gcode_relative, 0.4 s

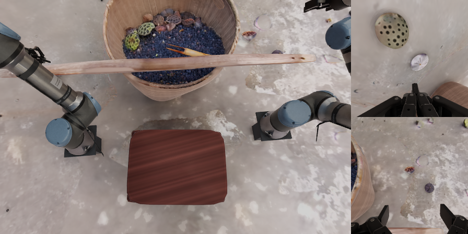R 367 -583 609, 48 1 -88, 0 -100 -2, 88. L 495 734 204, 10 -56 -82, 81 -43 39, 0. Camera -242 24 1282, 29 -2 -96, -8 -100 -1

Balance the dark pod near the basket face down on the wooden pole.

T2 G91 G1 X4.4 Y12.8 Z-25.8 A-4.6 B2.2 C7.7 S40.4
